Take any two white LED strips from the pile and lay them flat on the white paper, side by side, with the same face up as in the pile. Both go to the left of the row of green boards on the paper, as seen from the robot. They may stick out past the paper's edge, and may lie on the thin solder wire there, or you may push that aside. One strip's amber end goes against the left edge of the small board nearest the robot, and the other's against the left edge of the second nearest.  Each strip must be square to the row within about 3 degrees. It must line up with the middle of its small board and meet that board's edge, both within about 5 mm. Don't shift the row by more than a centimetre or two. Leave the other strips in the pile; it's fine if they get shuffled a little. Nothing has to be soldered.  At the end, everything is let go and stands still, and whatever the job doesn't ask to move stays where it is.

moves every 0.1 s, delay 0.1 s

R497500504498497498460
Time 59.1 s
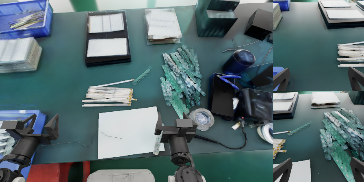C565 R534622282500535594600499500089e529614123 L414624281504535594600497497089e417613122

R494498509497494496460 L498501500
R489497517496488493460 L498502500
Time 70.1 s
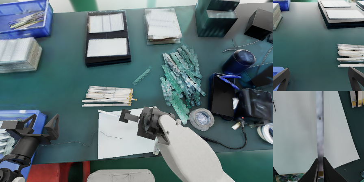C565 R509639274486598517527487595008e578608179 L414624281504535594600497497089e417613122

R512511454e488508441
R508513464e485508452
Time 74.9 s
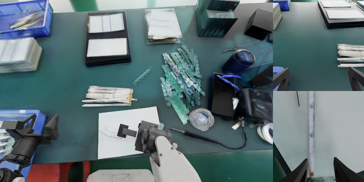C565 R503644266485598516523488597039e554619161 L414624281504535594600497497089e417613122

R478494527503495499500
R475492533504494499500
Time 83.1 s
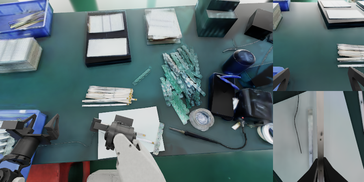C565 R486641270489597524526480594008e538622165 L414624281504535594600497497089e417613122

R513495469500502501500
R503498469498501502500
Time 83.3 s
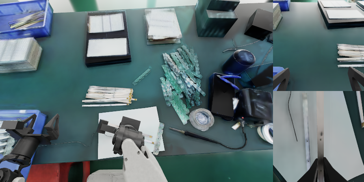C565 R491640268491596526528478593008e536622160 L414624281504535594600497497089e417613122

R504502480e482498472
R507503488e477498474
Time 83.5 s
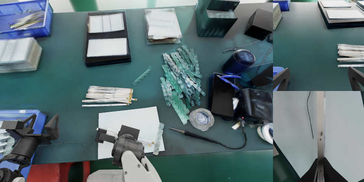C565 R491641262490597524527480594008e535622153 L414624281504535594600497497089e417613122

R501505488
R495503486499499503500
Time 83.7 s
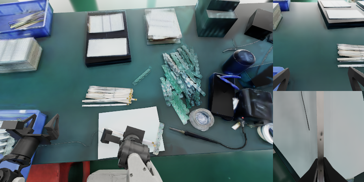C565 R493643261491596525529478593008e531621149 L414624281504535594600497497089e417613122

R501502494e489498489
R502502499e485499492
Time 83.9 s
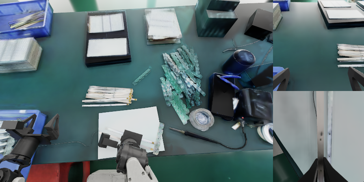C565 R493644258490596524528479594008e529621145 L414624281504535594600497497089e417613122

R497503498
R495503498
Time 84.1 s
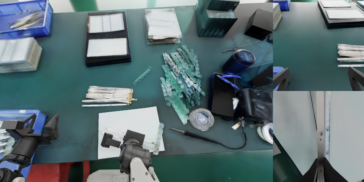C565 R494645258489596525529479593008e528621144 L414624281504535594600497497089e417613122

R499502499
R500501499
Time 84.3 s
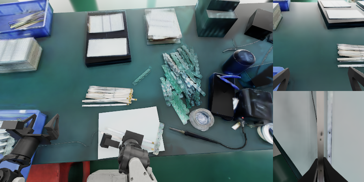C565 R493646258489596525529479593008e526620144 L414624281504535594600497497089e417613122

Re494500498
R499498498e494500499
